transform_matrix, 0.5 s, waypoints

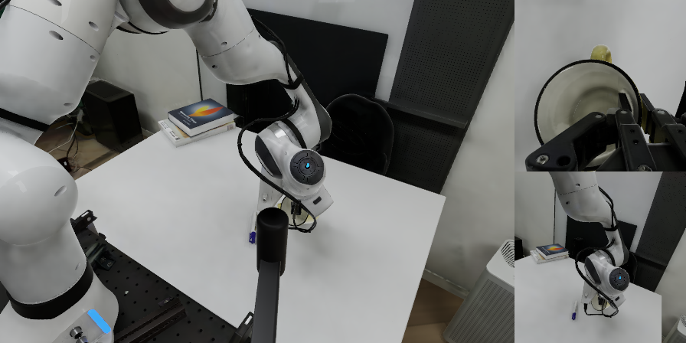R 599 -136 142, 55 32 -77, 70 33 63, 11. Camera -97 -462 809, 66 44 -60, 55 -83 0
matrix: -0.461 0.698 0.548 0.599 0.886 0.334 0.321 -0.136 0.041 0.634 -0.772 0.142; gripper: 0.011

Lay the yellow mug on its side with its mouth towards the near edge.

matrix: -0.554 0.462 0.692 0.603 0.806 0.505 0.308 -0.217 -0.208 0.729 -0.652 0.123; gripper: 0.000
